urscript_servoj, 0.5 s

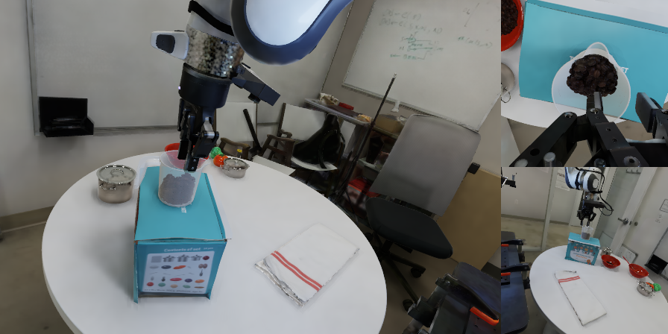R joints 1 32 19 -108 -21 142 -40, 621 210 268, 10 -2 -99, -96 28 -10, 35. Camera 253 491 490, 57 -71 -41, -68 -69 25
servoj([0.0218, 0.5567, 0.3296, -1.8888, -0.3695, 2.4822, -0.7016])
rq_move(149)

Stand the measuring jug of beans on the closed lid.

servoj([-0.0380, 0.3325, 0.3940, -2.0047, -0.2507, 2.3651, -0.7828])
rq_move(102)
